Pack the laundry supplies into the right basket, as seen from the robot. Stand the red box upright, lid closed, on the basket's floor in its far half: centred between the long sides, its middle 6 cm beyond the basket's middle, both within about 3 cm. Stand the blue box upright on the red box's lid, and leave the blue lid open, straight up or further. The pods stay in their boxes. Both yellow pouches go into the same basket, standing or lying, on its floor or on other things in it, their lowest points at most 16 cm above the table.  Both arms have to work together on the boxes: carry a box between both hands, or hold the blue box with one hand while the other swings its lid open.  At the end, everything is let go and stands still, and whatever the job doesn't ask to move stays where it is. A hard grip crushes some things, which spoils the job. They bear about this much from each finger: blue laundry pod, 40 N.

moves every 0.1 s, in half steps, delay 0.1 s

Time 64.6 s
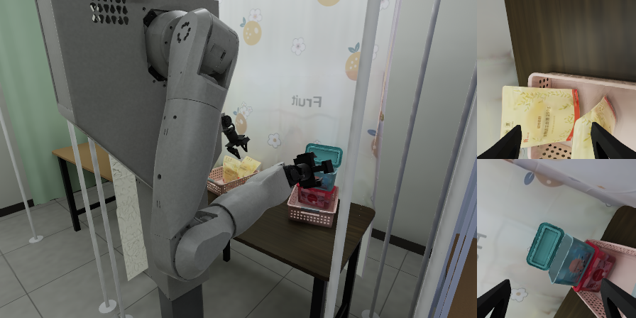C520 R575601497569514571522589461078e468596374 L504632619542590513434540437059e404595535 E500562

L433494543507494525500e494490516
L447492533507494519500e495492512
L461494524505496515500e498494509
L478494513501498508500e500496506
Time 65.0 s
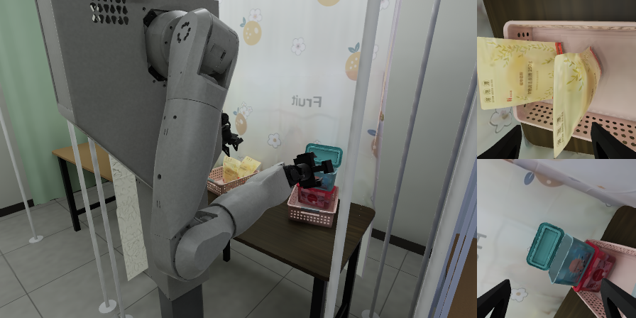C520 R575601497569514571522589461078e468596374 L491632626525595519430531436059e403594538 E500562

L492494506e502496504
L499494504
L502496501
L502496501
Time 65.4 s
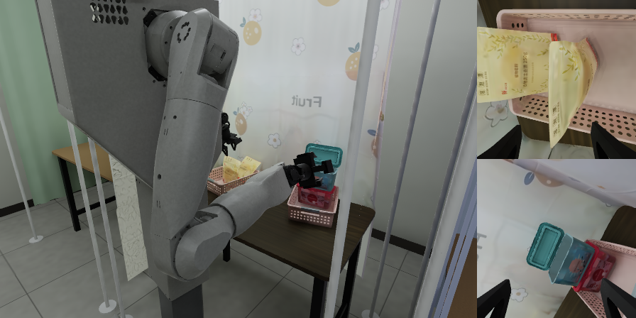C520 R575601497569514571522589461078e468596374 L489632627523595519430530435059e403593538 E500562

L502496501
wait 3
L505524507500500500492
L508550512500498500491
L509558511500498500492
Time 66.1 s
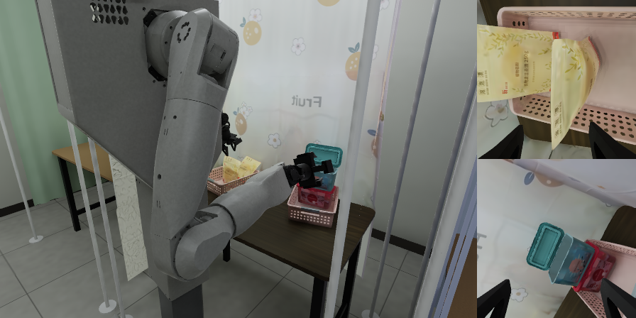C520 R575601497569514571522589461078e468596374 L489634629522595520430530435053e404593538 E500562

L512550505
L514542502
L513538503
L507522501500500500482
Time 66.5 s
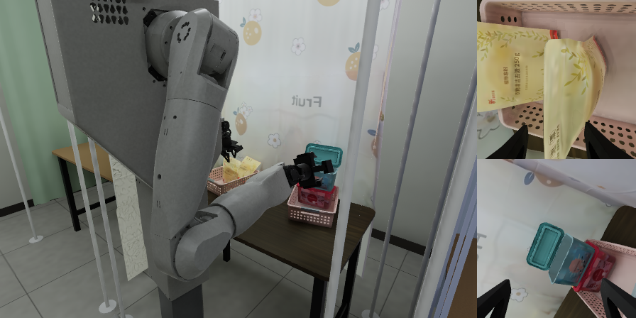C520 R575601497569514571522589461078e468596374 L490644631522595520431530434048e407593538 E500562

L504508495500502500482
L499500492500502500478
L495498490500500500488
L492498488500500500485
